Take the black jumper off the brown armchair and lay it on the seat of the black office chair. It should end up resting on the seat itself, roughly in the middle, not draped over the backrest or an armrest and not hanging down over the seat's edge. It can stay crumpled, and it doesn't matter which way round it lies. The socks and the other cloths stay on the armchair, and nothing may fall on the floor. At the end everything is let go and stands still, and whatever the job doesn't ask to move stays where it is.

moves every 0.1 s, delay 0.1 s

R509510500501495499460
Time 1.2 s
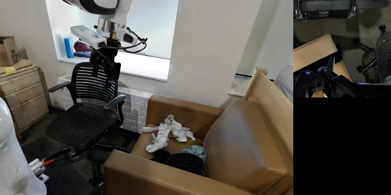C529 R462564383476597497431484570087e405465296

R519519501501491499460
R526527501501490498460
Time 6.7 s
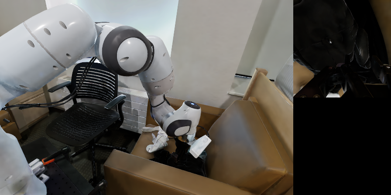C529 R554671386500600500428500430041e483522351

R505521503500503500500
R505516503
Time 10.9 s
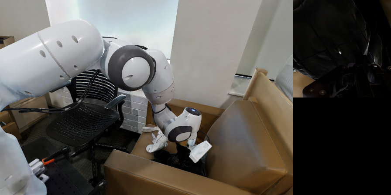C529 R556677388499600500425500434009e485528352

R499447499
R499445499
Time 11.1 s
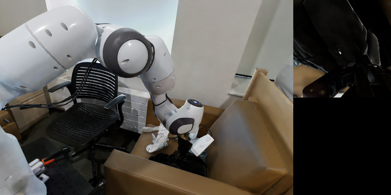C529 R556667388499600500425500434009e483520351

R498445499
R498446499
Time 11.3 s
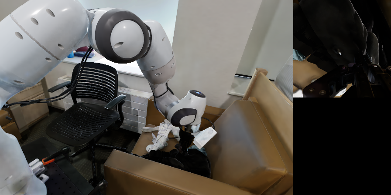C529 R556656388499600500425500434009e480511349

R499446499
R500446499
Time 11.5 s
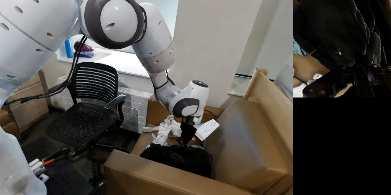C529 R556645388499600500425500434009e477504347

R499445500
R498468500
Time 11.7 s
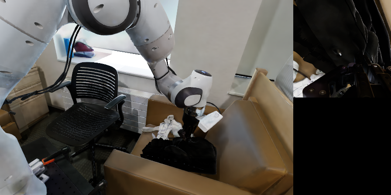C529 R557633388499600500425500434009e473497345

R498490499
R500505500
